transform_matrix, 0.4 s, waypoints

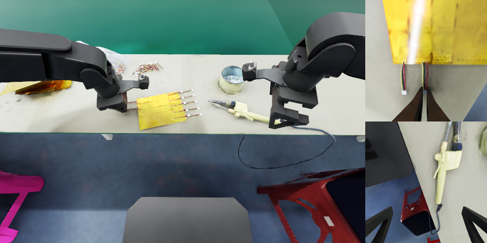R 443 -193 106, 0 0 -100, 96 -28 0, 99. L 502 211 13, 2 -8 -100, -97 -23 0, 5. Base. Camera 217 26 426, 50 0 -86, 1 -100 0
right matrix: 0.276 0.961 0.002 0.443 0.961 -0.276 0.004 -0.193 0.004 0.000 -1.000 0.106; gripper: 0.099
left matrix: 0.230 -0.973 0.021 0.502 -0.970 -0.231 -0.080 0.211 0.082 -0.002 -0.997 0.013; gripper: 0.005
base: 0.000 0.000 0.000

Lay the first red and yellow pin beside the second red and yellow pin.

right matrix: 0.276 0.961 0.004 0.443 0.961 -0.276 0.003 -0.193 0.004 0.003 -1.000 0.106; gripper: 0.100
left matrix: 0.232 -0.972 0.026 0.504 -0.969 -0.234 -0.080 0.212 0.084 -0.006 -0.996 0.015; gripper: 0.001
base: 0.000 0.000 -0.001
